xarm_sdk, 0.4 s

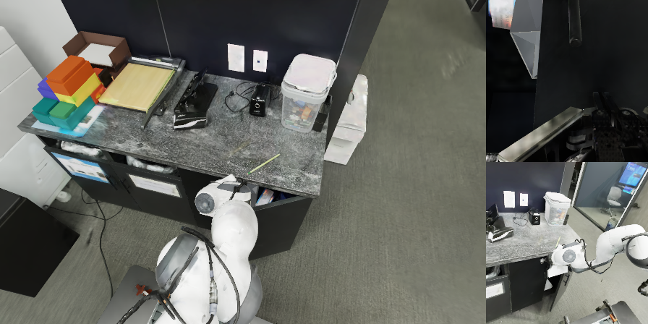R 767 139 -5, 66 9 -75, -14 99 0, 0. Camera 237 -153 1017, 53 22 -82, 39 -92 0
arm.set_servo_cartesian([767.3, 139.4, -5.4, -179.9, 41.5, -171.7])
arm.set_gripper_position(3)

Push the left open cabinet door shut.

arm.set_servo_cartesian([769.0, 139.0, -9.0, -179.9, 41.5, -171.6])
arm.set_gripper_position(0)
